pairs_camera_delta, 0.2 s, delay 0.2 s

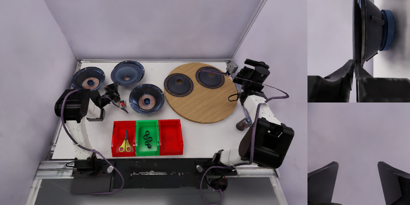R 518 -166 780, 37 -65 66, 12 -67 -73, 70. L -223 -112 949, 65 -62 44, -2 57 82, 2. Camera 856, 0 -51 -86

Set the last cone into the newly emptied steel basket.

R: position x=+0 y=+0 z=+0 rotation rx=+0.2 ry=+0.0 rz=+0.0 grip=+1 | L: position x=-2 y=-21 z=-35 rotation rx=+0.2 ry=-0.4 rz=-0.8 grip=-2
